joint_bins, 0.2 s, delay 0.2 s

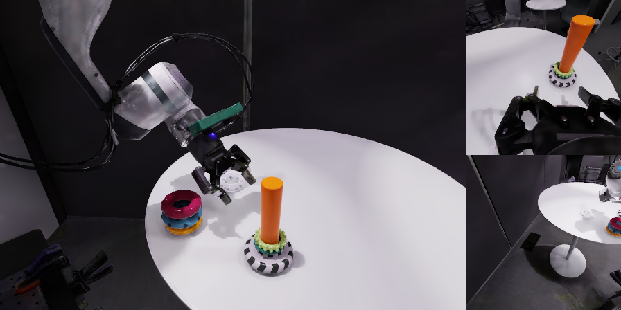R joints 1 23 1 -124 -71 126 -37, 553 -134 100, 11 -76 -64, -99 -12 -2, 88. Camera 189 -489 481, 60 63 -48, 72 -70 -2

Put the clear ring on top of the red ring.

133 137 131 141 133 121 128 255
